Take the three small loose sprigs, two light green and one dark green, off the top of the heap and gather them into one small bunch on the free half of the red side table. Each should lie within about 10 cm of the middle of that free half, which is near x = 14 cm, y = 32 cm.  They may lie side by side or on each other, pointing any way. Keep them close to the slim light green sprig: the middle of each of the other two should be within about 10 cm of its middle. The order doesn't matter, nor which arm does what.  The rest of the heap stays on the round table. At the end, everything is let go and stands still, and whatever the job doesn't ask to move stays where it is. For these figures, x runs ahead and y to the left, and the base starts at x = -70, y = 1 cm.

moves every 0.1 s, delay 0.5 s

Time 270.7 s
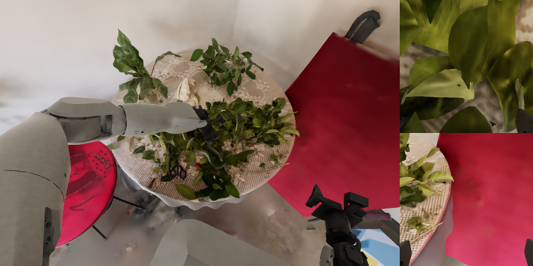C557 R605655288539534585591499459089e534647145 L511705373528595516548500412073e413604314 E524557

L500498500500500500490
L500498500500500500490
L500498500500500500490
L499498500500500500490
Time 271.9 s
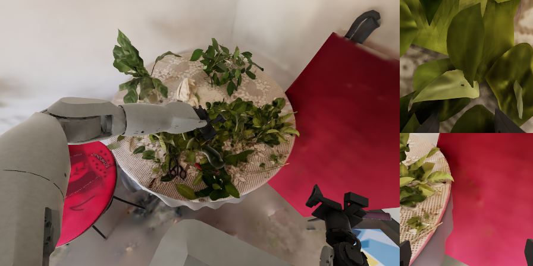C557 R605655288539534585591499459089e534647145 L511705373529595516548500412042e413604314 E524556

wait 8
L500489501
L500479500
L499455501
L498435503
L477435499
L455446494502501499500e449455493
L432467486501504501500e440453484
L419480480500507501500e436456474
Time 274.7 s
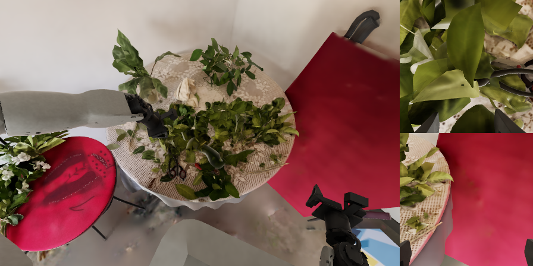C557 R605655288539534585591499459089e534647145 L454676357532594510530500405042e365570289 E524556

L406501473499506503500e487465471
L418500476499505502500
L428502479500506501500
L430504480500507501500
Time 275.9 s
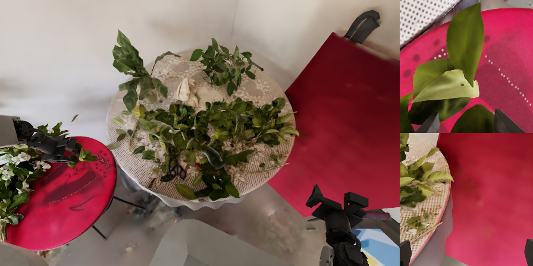C557 R605655288539534585591499459089e534647145 L361681329532595501500501400042e349546261 E524556

L506535498
L506521502
L500515502
L499513501
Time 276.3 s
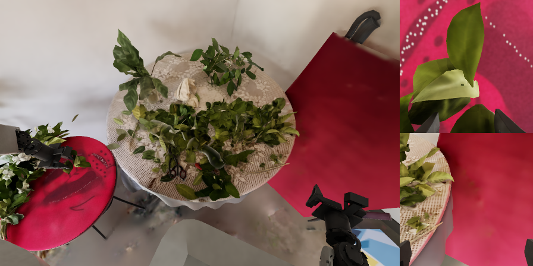C557 R605655288539534585591499459089e534647145 L352697327531595501499501400042e351554268 E524556

L501508498500500500515
L503503498500500499515
L502500500500500499510
hold
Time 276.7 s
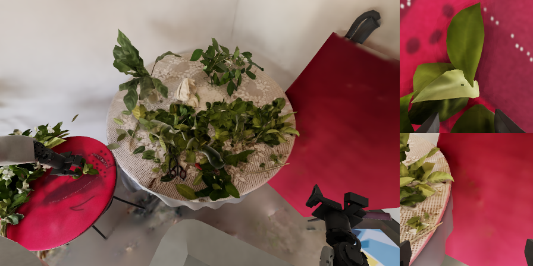C557 R605655288539534585591499459089e534647145 L354711327532595500498500400042e354566272 E524556

hold
hold
hold
hold
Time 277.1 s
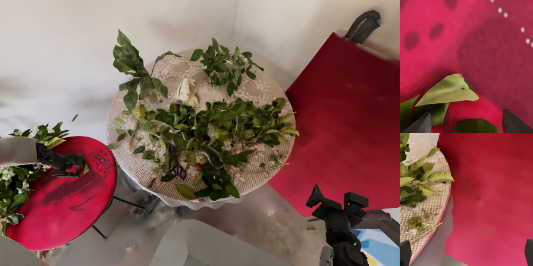C557 R605655288539534585591499459089e534647145 L354713327532595500498501400055e355569273 E524556

hold
hold
L500498500
L500498499
L500498500
L499498499
L500498500
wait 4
L500498500
L500489500
L500480500
L498458501
L496440502
L504430510
L513429513
L534444520502505502524e497459491
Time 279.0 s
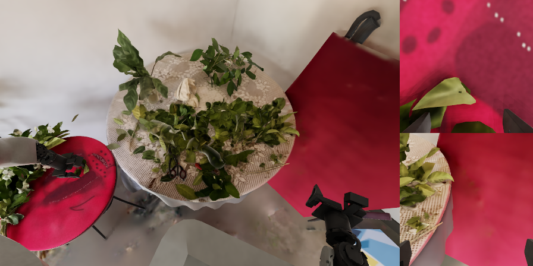C557 R605655288539534585591499459089e534647145 L355712326533594499498500400055e355567272 E524556

L549460526503510503524e501476500
L563478524501514505514e503494509
L569488519500515504500
L563496521501512505500
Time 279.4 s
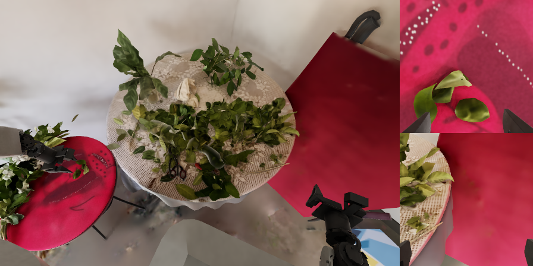C557 R605655288539534585591499459089e534647145 L356692326533595499499499400055e351552267 E524556

L564496528502511504500
L567495532502511502500
L569497531502512502500
L568498530502512503500
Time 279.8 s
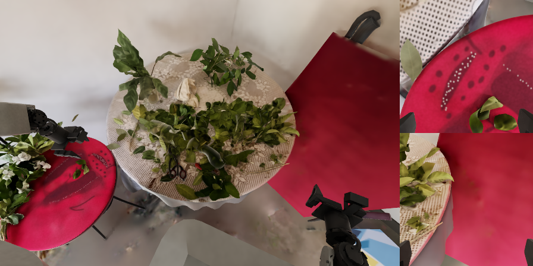C557 R605655288539534585591499459089e534647145 L376677338528596499485503401079e351544267 E524556

L569498530502511502500
L568497530502511502500
L545497519502507501500
L542497520502506501500
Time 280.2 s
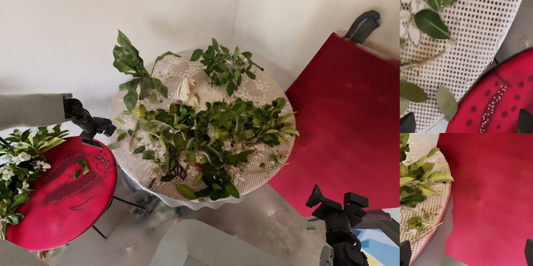C557 R605655288539534585591499459089e534647145 L398676349520598496470502405079e354555273 E524556

R500498500 L524495515501504502500
L536497520502506502500
L534496515502505500500
L541495521502506501500e524528517
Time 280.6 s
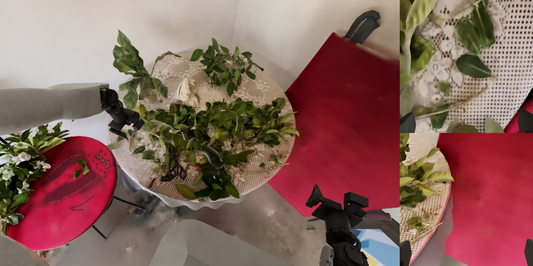C557 R605655288539534585591499459089e534647145 L423675360515599495455502411079e361570283 E524556

L531496515501504501500e519523512
L538499518502506502500
L531504508500505502500
L541500516501507502500
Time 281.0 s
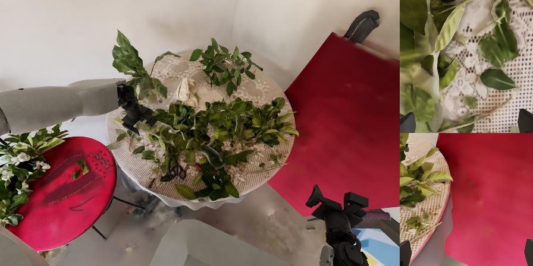C557 R605655288539534585591499459089e534647145 L434675366511599495448502414079e367578289 E524556

L532495516501505501500
L539492523502506501500
L531495515501505501500
L539496519502507502500
